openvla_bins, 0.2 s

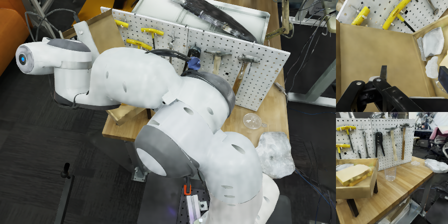R -274 -216 936, 27 -24 93, 36 92 14, 73. Camera 1086, 0 -52 -85

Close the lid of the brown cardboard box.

105 102 117 129 119 115 199
